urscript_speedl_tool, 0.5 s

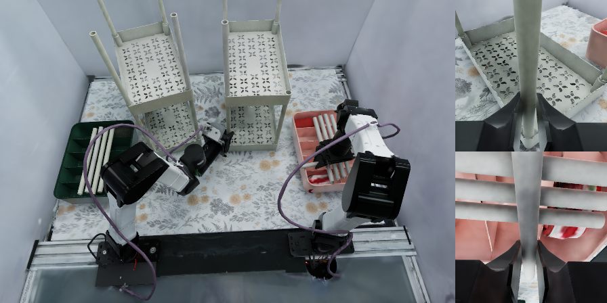R 287 841 426, -1 100 -1, 18 -1 -98, 14. L -13 812 538, 56 -6 83, 83 0 -56, 15. Camera 929, -2 87 49, 100 2 0

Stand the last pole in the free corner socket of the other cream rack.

speedl(in_tool([0.000, 0.000, 0.000, 0.00, 0.00, 0.00]), a=5) # right
rq_move(255) # right
speedl(in_tool([0.000, 0.000, 0.000, 0.00, 0.00, 0.00]), a=5) # left
rq_move(255) # left
